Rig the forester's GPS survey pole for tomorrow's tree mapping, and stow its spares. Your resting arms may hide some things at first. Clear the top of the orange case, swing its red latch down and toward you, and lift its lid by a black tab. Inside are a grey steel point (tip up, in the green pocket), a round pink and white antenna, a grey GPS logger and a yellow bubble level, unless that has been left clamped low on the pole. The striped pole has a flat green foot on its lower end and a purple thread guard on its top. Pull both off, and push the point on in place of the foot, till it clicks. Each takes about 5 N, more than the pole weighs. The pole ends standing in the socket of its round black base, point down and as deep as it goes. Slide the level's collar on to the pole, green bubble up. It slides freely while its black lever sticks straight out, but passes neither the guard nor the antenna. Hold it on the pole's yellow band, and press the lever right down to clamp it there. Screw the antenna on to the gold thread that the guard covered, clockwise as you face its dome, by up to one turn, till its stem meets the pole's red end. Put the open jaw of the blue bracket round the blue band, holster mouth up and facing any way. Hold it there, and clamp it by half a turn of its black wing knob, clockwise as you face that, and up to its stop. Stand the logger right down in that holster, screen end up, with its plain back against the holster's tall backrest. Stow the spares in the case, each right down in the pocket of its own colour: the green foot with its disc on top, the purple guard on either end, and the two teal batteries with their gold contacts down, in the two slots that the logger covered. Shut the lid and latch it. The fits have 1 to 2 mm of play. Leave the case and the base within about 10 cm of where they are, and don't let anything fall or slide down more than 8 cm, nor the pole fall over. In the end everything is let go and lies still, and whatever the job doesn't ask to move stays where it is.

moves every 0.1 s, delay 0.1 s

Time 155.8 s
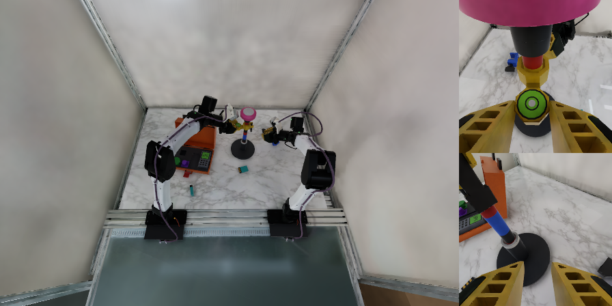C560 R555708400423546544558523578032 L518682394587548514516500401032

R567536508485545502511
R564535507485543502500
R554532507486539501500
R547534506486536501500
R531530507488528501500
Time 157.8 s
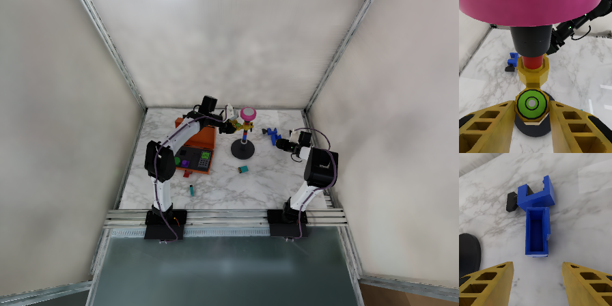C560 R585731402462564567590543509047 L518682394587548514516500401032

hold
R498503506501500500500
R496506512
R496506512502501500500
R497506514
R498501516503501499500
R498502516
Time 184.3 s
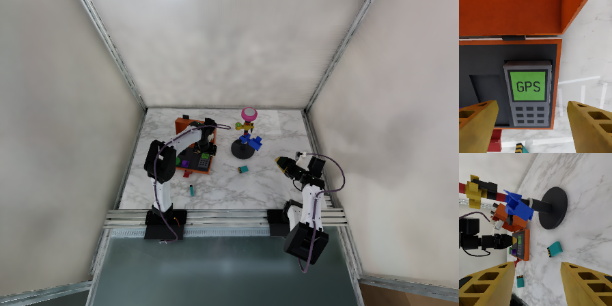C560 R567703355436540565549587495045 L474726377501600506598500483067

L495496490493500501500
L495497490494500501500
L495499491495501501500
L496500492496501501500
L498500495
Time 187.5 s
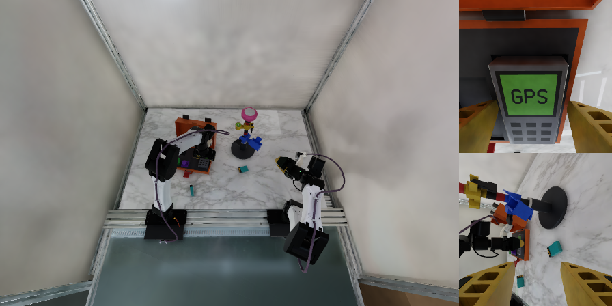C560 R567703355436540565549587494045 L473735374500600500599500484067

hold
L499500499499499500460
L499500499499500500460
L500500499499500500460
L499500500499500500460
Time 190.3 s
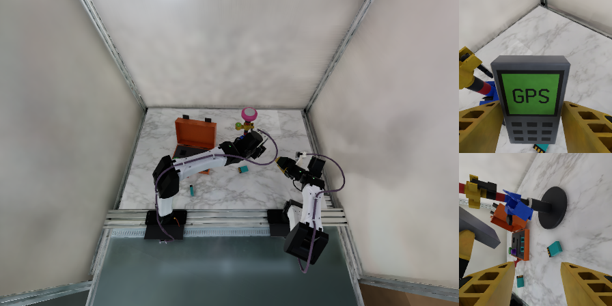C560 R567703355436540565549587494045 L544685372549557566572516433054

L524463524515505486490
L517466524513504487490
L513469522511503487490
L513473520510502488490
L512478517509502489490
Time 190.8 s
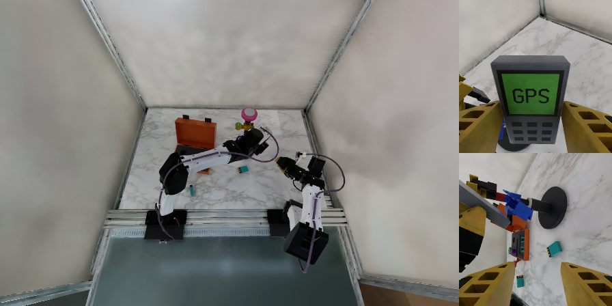C560 R567703355436540565549587494045 L548688380553551568570519431054

L510483516508502490490
L509480511508502491490
L509476507508502491490
L510473504508502491490
L510473503508502491490
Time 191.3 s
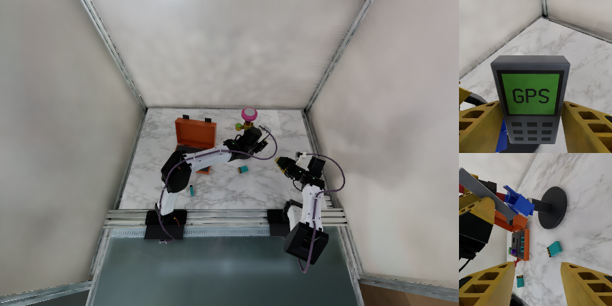C560 R567703355436540565549587494045 L548690384553550568570518431054

L510474503508502491490
L509474503508501491490
L509475503507501492490
L507477502506501493490
L506480501505501494490
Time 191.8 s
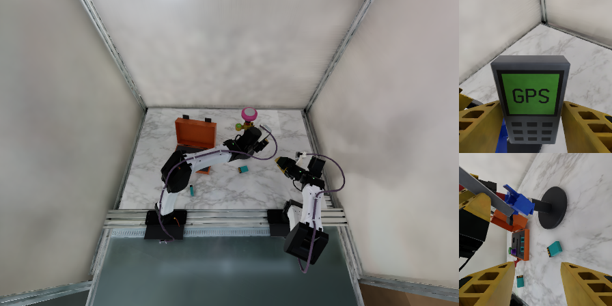C560 R567703355436540565549587494045 L549688385555546569570519431054

L504484500503500495490
L502488499502500497490
L500492499
L499493499
L499494500
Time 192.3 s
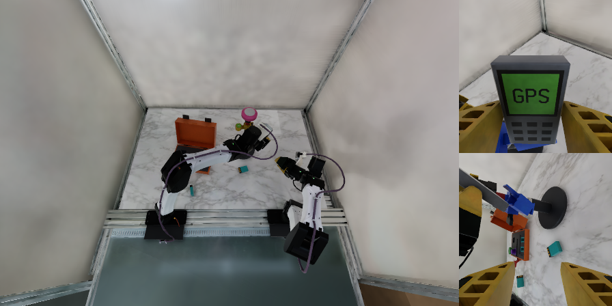C560 R567703355436540565549587494045 L550686385557542570571518432054

L499494500
L499494500
L499495499
L499494499
L499495499
L499495500
L499495500
L499495499
L500495499
L500497500
L500499500
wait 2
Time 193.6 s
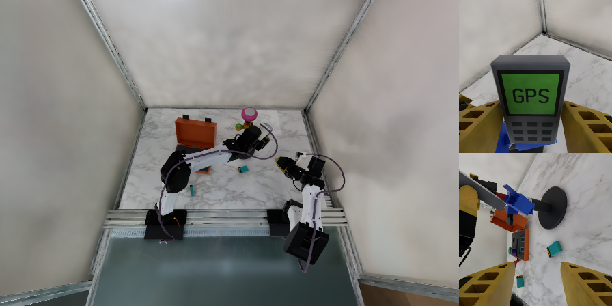C560 R567703355436540565549587494045 L550684385558541571571518432054

L500502503500498500490
L499505507500495501490
L500508508500493501490
L500512510500492502490
L500519508499493503490
L501526508498493504490
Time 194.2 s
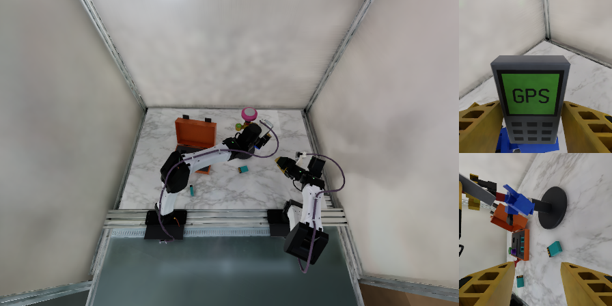C560 R567703355436540565549587494045 L550679387556537574574518435054

L503532508497493505490
L504533507497494505490
L506537507496494505490
L507540507496494506490
L506539506496495506490
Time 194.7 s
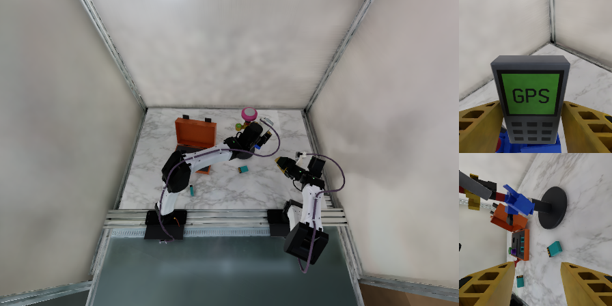C560 R567703355436540565549587494045 L550678389554536576577517438054

L504537504496496506490
L502535503496497506490
L502534503496497506490
L502534503496497506490
L502534503496497506490
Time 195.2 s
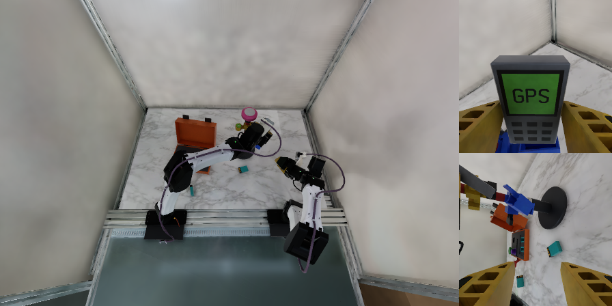C560 R567703355436540565549587494045 L551679389552536577578517439054

L502531502497497505490
L501522501498498504490
L500510500
hold
hold
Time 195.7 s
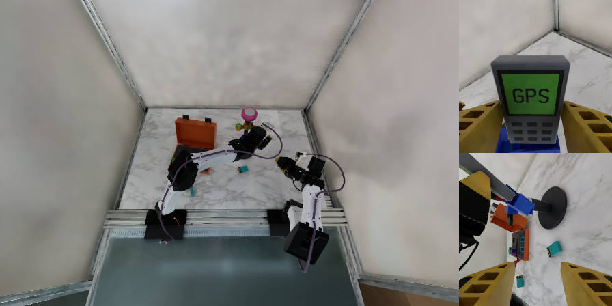C560 R567703355436540565549587494045 L552688390548541577578520441054

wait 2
L500502501
L500504502
L500507501499500501490
L500509500
L500510500
L501511499
L500512499498500499490
L499514499498499497490
L498514498498498495490
L498509499499498493490
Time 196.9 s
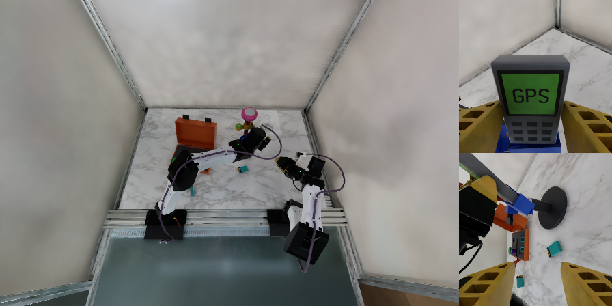C560 R567703355436540565549587494045 L551691389547543577579518441054

L498503499499498491490
L498498499500498490490
L497499498500498491490
L497499497500499492490
L496499496499500494490
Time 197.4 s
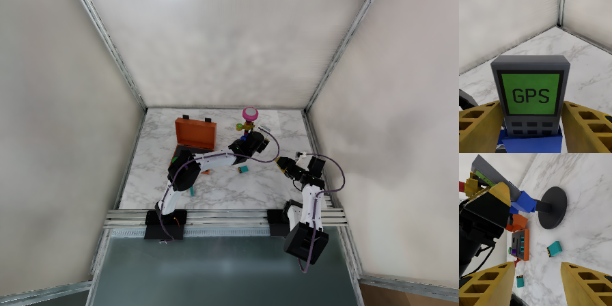C560 R567703355436540565549587494045 L550695389547541578582513444054

L496501496498500496490
L496504495498501497490
L495507494
L495509494497501499490
L496505495
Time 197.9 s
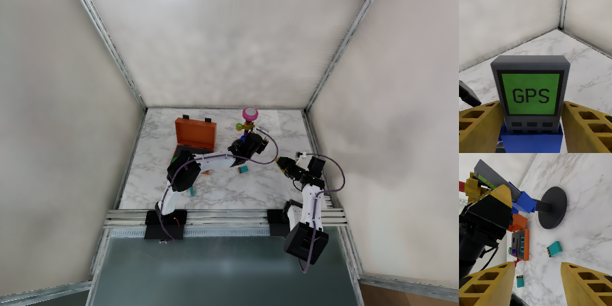C560 R567703355436540565549587494045 L549697389547540579584509446054

L497500496
L497500496
L497500496
L497500496
L498500496
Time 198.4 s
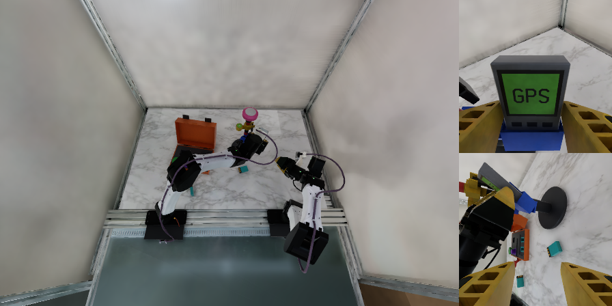C560 R567703355436540565549587494045 L549698389547540579584509446054

L498500496
L499500497
L499500498
hold
hold
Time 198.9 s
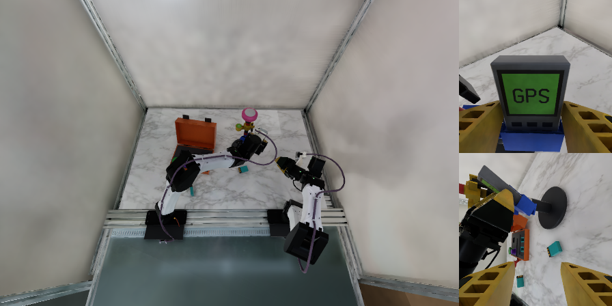C560 R567703355436540565549587494045 L548698388547540579584508446054

hold
hold
hold
L500500499500501501514
L500500499500501501510
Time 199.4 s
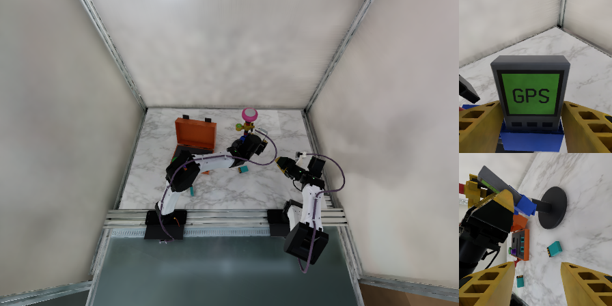C560 R567703355436540565549587494045 L548698388547540578583508445054

L500500499500501501509
L500496501
L500493502
L500493502
L500493503
L500493502
L493490495502498499500
L487487486501497499500
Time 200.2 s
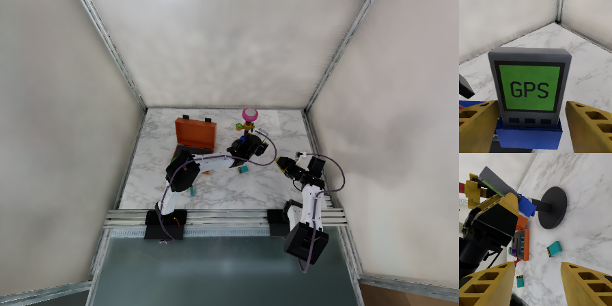C560 R567703355436540565549587494045 L548699387548542577582508444064

L478486481500494500500
L474488478500492501500
R499514499484508500510 L467491474499491502500
R499528499468517500510 L459494472497491503500
R484535495456519499523 L439496482496492504500
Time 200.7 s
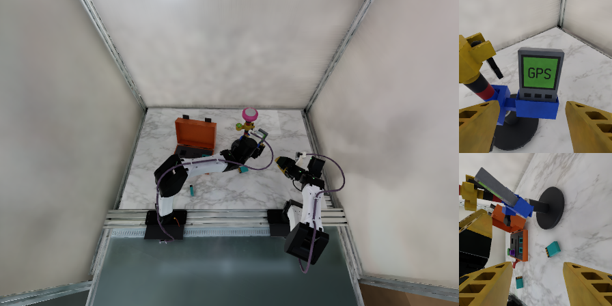C560 R566705354438545564550586488052 L540692378546541579584507447064

R474533494450520497518 L423496493495494505500
R464529493448522494527 L412498506494495506500
R461528493447525491519 L408500517493495506500
R462531494448530488512 L412503518491497506500
R464533496450533486500 L417507515490500507500
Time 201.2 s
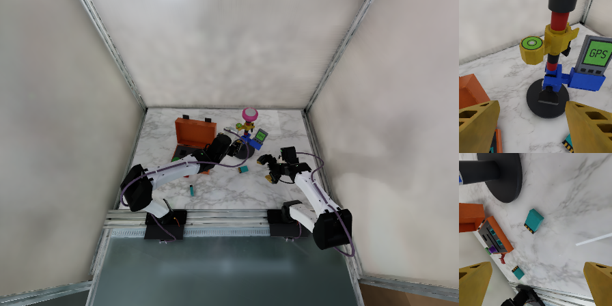C560 R547718349446579528552558437091 L507683378537544582590506456064

R474532500456534486500 L420508514488500506500
R482529503462533487500 L422508514487500506500
R492523503471527489500 L423505515487498504500
R498518501478521491500 L425501517488497502500
R501509497486514494500 L434491518491496500500
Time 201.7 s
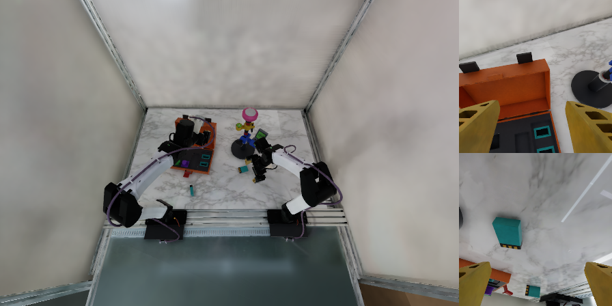C560 R536731350462592498533511406092 L469680387526553581595504468064

R502503495491509495500 L443485518494496499500
R502500495494506496500 L461489514496498499500
R502500495495504496500 L473497512496500499500
R502500495495503496500 L489508508494502500500
R502500495496503496500 L498512507494503500500
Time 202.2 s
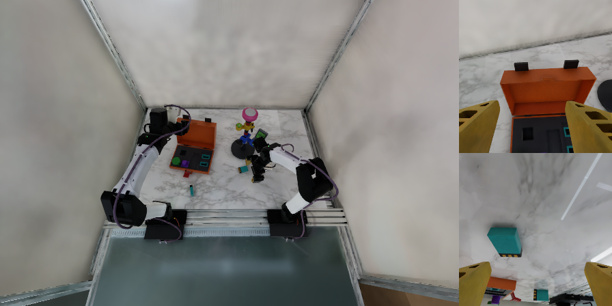C560 R536733350463593495525505403092 L446672393518554582598501479064

R502500496496502497500 L503511506495503501500
R503501496497501497500 L503510506496503501500
R502501498 L502508507497502501500
R501501499 L502507507497502501500
L502507505
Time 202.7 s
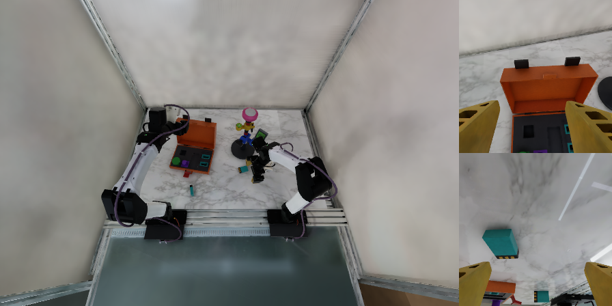C560 R536733349466594492523500403092 L446674393519557580597500477064

L501504503
hold
hold
hold
hold
